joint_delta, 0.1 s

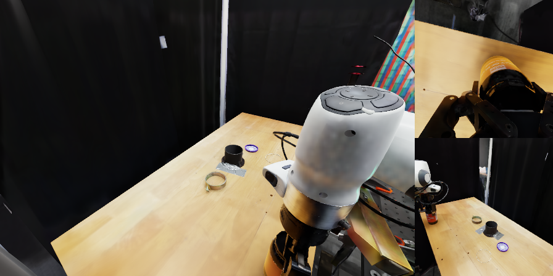R joints 16 23 33 -128 -23 146 49, 350 413 81, 0 0 -100, -28 96 1, 72. Camera 359 656 478, 56 -66 -50, -77 -64 -1

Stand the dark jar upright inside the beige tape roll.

R506507494507497501502460
